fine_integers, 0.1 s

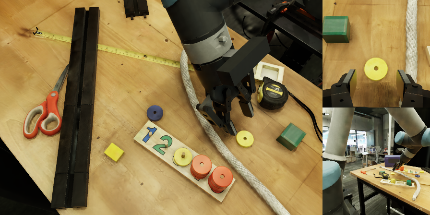R 524 82 60, -4 61 -79, 100 6 0, 46. Camera 780 149 538, -30 -35 -89, -75 67 -1
52433,8191,6048,-17755,-18939,-6086,4608

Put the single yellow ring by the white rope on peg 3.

52377,8969,5237,-17733,-18917,-6071,4595
